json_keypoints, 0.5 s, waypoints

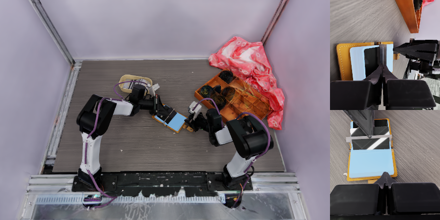R 309 -128 21, 58 73 -38, 78 -62 1, 0. L 349 -29 32, 12 -91 -40, -29 -42 86, 1. Camera -158 -29 966, 49 1 -87, -1 -100 -2
{"right": {"points": [240.2, -214.9, 66.4, 301.5, -121.7, 21.2, 317.2, -134.0, 21.3]}, "left": {"points": [333.9, 80.2, 80.2, 345.7, -33.0, 40.7, 351.7, -24.3, 23.0]}}

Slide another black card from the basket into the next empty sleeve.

{"right": {"points": [239.8, -214.7, 66.5, 299.9, -121.9, 18.8, 315.6, -134.4, 18.5]}, "left": {"points": [331.2, 78.1, 77.8, 343.3, -35.3, 39.0, 348.7, -27.0, 21.7]}}
